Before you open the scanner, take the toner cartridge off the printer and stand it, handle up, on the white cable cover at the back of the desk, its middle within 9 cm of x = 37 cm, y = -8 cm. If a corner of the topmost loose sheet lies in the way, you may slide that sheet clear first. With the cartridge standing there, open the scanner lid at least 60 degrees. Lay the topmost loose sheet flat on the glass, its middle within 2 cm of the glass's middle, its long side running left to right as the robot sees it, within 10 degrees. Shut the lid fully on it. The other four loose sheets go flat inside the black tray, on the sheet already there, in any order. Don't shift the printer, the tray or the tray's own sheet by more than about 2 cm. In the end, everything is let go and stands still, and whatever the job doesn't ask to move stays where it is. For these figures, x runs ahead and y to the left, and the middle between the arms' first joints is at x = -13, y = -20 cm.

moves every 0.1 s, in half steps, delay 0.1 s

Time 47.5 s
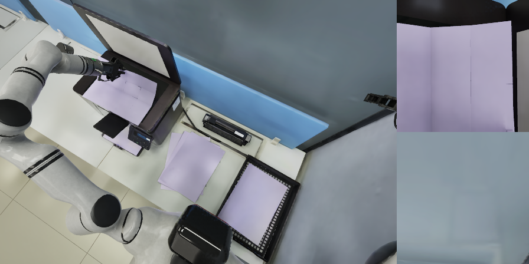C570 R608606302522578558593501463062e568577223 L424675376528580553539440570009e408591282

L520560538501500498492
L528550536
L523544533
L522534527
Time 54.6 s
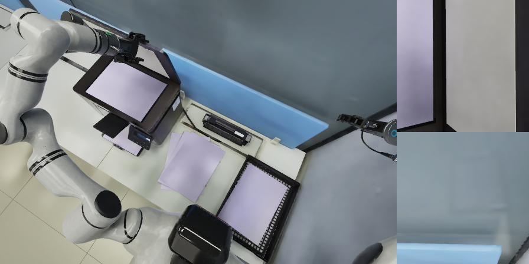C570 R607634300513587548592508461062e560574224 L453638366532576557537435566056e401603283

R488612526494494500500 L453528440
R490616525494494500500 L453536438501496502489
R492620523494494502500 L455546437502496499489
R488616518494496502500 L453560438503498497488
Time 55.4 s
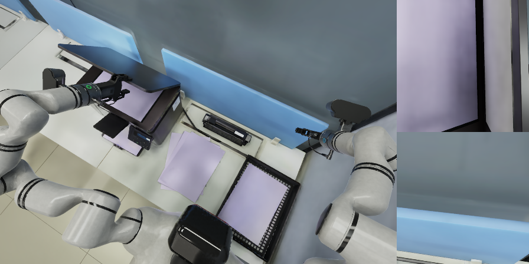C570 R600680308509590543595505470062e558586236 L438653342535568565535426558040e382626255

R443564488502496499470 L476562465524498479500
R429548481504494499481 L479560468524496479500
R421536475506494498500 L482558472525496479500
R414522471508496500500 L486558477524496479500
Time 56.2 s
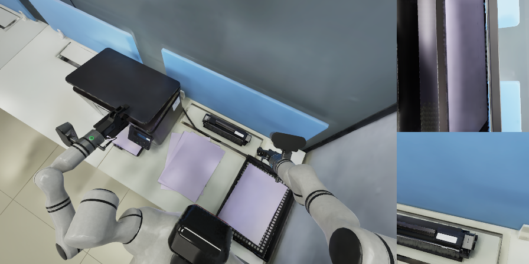C570 R565698296504587550598506481033e559579230 L431678330545533583518405527040e409673218

R421518459508498498500 L496540493513498486500
R419528457502496499500 L498532494508500492500e523504486
R418536455 L501526496504500493500e508496483
R418544455490498501500 L492514492
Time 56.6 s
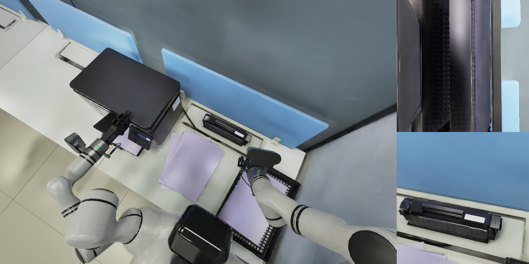C570 R547702287504585553598508481033e565584231 L431686329547522585511403519040e419677214

R419552457484498500500 L489508488
R425558460478504502500 L489500480
R429564457474504503500 L483496474e490478470
R431568458470506504500 L478490464e484468461
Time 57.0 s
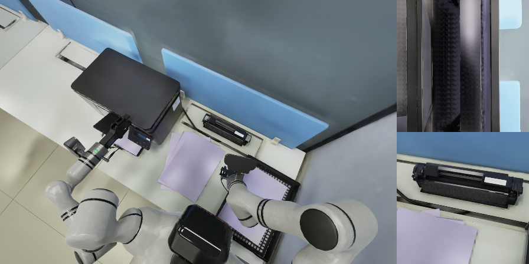C570 R531713279503591542597507478033e551590239 L429687325547521585510402519040e419675211

R435574457466508503500 L468486457497498503500
R435574457464510505500 L464476443487498507500
R436576455463514508500 L464468433482500511500
R447576456466516505500 L475482459490500509500
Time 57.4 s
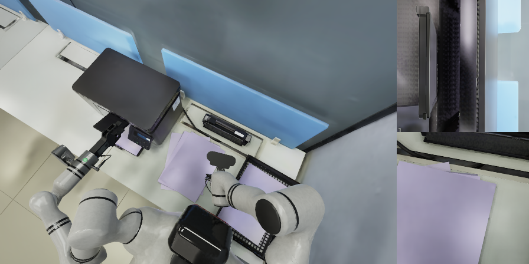C570 R517727272502598519597503474033e538599244 L423683315546527585512404524040e416668204

R456576458472512503500 L493496489
R464572466480506503500 Le490486492
R473568474486504502500 Le490484492
R479564483492502500500 L496498501
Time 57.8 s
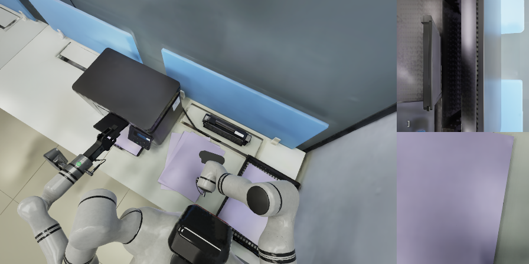C570 R509742267500600503595501467033e538616249 L422682312545531584515405527040e414664200

R482562488
R491538490
R498512492
R500502500
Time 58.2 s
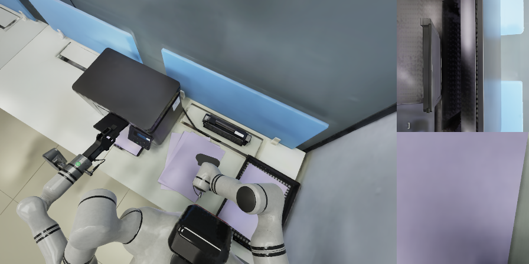C570 R506751265500600500594500467033e535626249 L421681312545531584515405527040e414663200

hold
hold
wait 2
R500504500
R500504500
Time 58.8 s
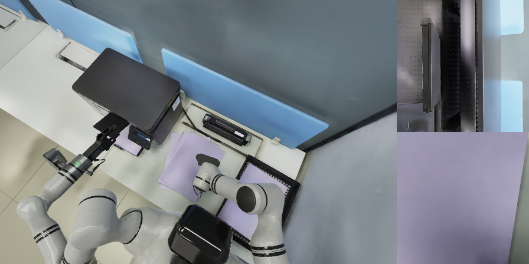C570 R506751265500600501594500467033e535626249 L421681312545531584515405527040e413663200

R500504500
R500504500
R500504500
R500504500
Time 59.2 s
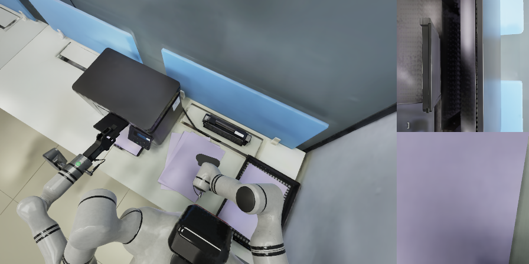C570 R506752265500600501594500467033e535627249 L421681312545531584515405527040e413663199

R500504500
R499504498
R499504498
R500504500
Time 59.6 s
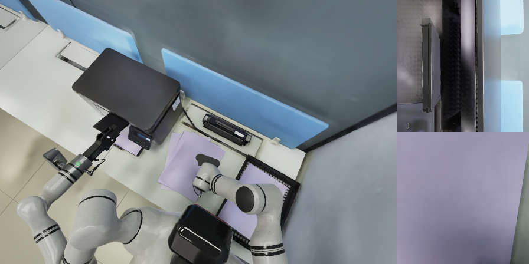C570 R506753265500600501594500467033e535628249 L421681312545531584515405527040e413663199

R500504500
R502504499
R502506499
R500506500
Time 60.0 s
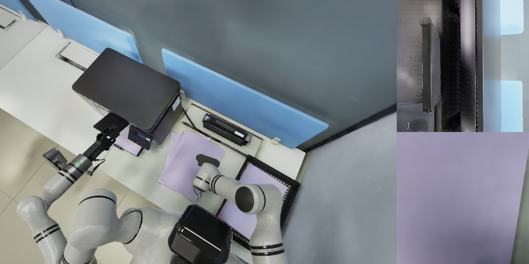C570 R506754265500600500594500467033e535628249 L421681312545531584515405527040e413663199

R500504500
R500500500
hold
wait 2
R500498500500500500478
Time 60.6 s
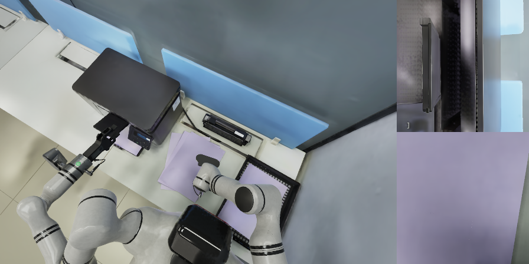C570 R506754265500600501594500467033e535629249 L421681312545531584515405527040e413663199

R500498500500500500478
R502498499500500500486
hold
hold
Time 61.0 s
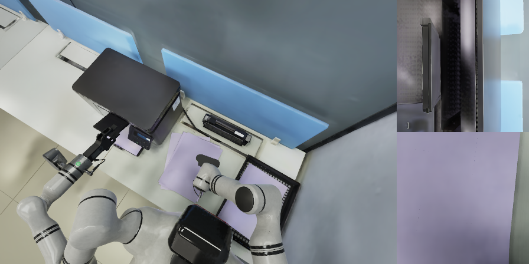C570 R506754265500600500594500467012e535629249 L421681312545531584515405527040e413663199

hold
hold
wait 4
R500500500500500500489
R500500500500500500489
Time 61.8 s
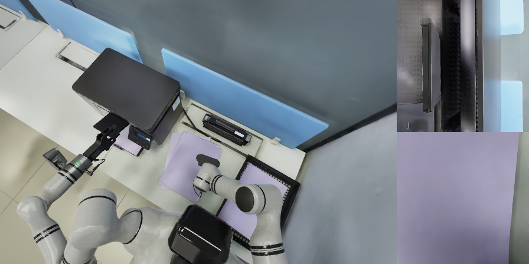C570 R506754265500600501594500467011e535629249 L421681312545531584515405527040e413663199

R500500500500500500491
R500500500500500500492
R500500500500500500492
R500500500500500500492
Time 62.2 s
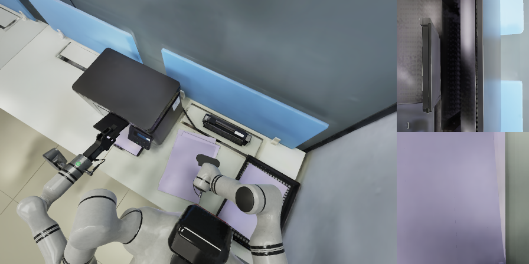C570 R506754265500600501594500467009e535628249 L421681312545531584515405527040e413663199

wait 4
R501478498
R503454497
R507434496498504494492
R512424491495508489492
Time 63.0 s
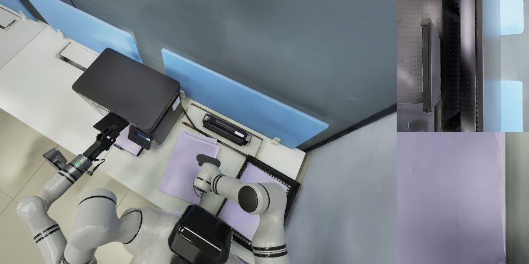C570 R506748264501600500594499466009e536623249 L421681312545531584515405527040e413663199

R516420481495510487492
R523418475494514485492
R535424466494512485492
R544430462495510489492
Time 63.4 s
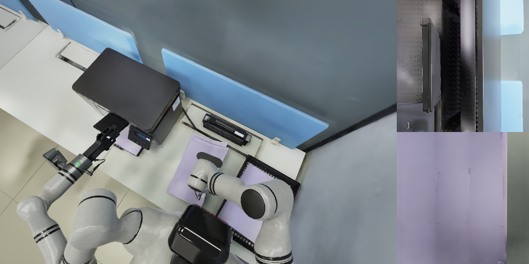C570 R511732259510599495590488459009e535610248 L421681312545531584515405527040e413663199

R559440456496508491492
R565446454498508494492
R570450451498508494492
R569450455498506494492
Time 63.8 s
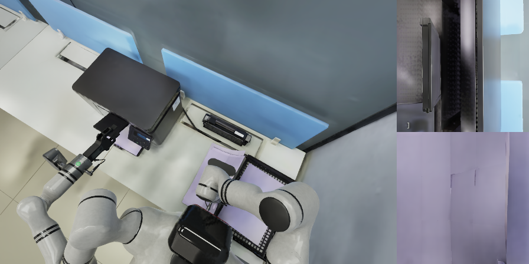C570 R523720248517598491587481454009e541597244 L421681312545531584515405527040e413663199

R569458457496506493492
R569466455496506491492
R570484451492506486492
R569498455491504482492
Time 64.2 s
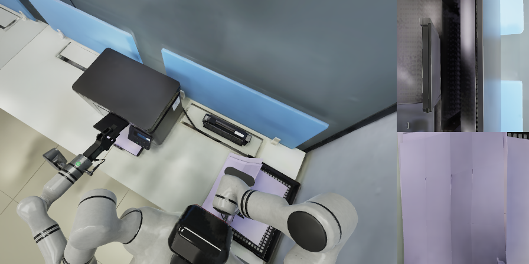C570 R538712238523596487583474452009e547589240 L421681312545531584515405527040e413663199

R569516455488502478492
R568530453483500475492
R566540454483500474492
R566546454482500472492
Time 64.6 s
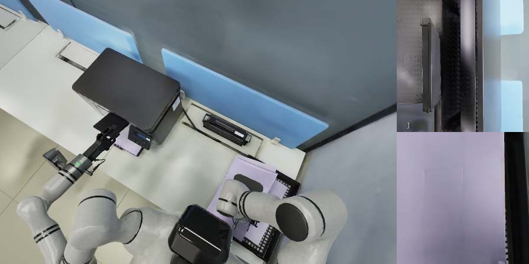C570 R553716229538590478577456453009e544594243 L421681312545531584515405527040e413663199

R561550457481498474492
R554550461484498477492
R544552464487500483492
R535554468488500487492
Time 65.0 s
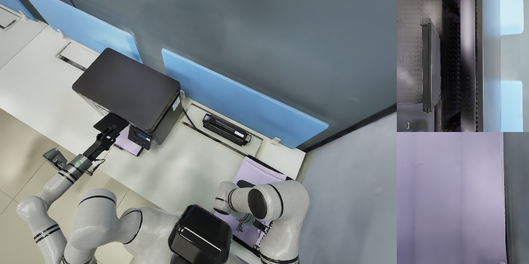C570 R565726222553579469567439459009e537610248 L421681312545531584515405527040e413663199

R530556473491500488492
R528556474491500490492
R524550475492500492492
R521546476495500495492
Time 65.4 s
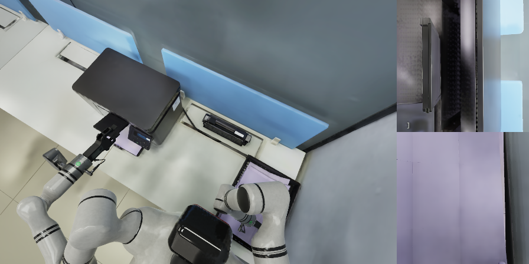C570 R572737218559573465562431462009e535625249 L421681312545531584515405527040e413663199

R517540479
R514536484e522540496
R506520490e520526499
R500506492
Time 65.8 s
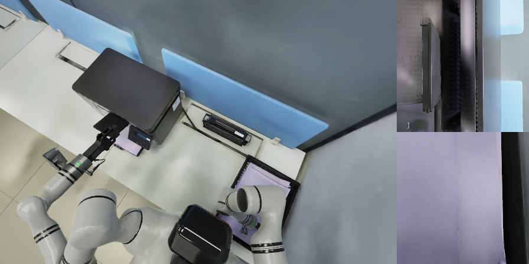C570 R576744216561571464561430463009e537633249 L421681312545531584515405527040e413663199

R497502497
hold
hold
R499500498498500501517
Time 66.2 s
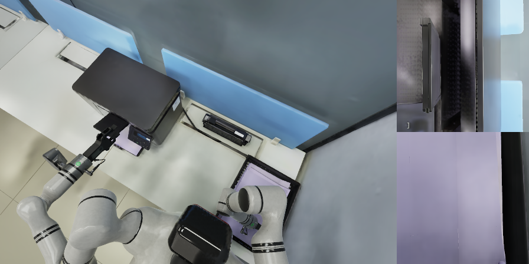C570 R576745215560571464561430463009e538634249 L421681312545531584515405527040e413663199

R499500498500500500517
R499500498500500500514
hold
hold
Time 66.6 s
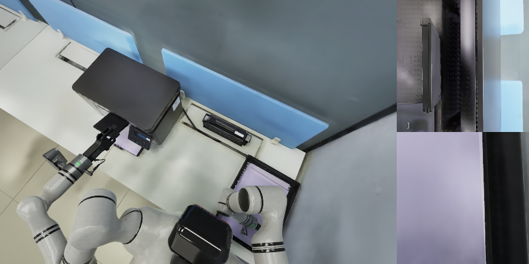C570 R576745215560571464561429463025e538635249 L421681312545531584515405527040e413663199

hold
hold
R486478510
R472454518
